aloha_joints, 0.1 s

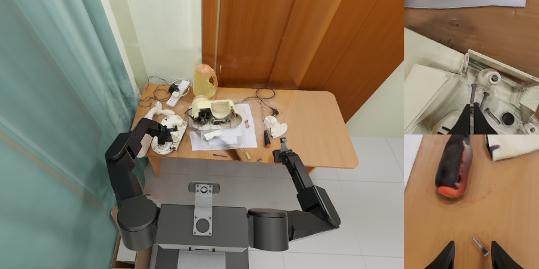R joints -21 50 30 -76 -56 4 38, 501 -406 34, 64 16 -75, 20 -98 -3, 33. L joints 63 -29 -72 39 34 -65 -22, 554 216 42, 9 -46 -88, -98 -18 -1, 3. Camera -139 -5 1194, 54 3 -84, 4 -100 0
[1.095, -0.506, -1.252, 0.687, 0.595, -1.133, -0.382, 0.03, -0.360, 0.876, 0.524, -1.326, -0.972, 0.072, 0.655, 0.33]

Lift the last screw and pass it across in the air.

[1.095, -0.506, -1.252, 0.687, 0.595, -1.133, -0.382, 0.00, -0.421, 0.910, 0.561, -1.213, -0.962, 0.309, 0.601, 0.34]
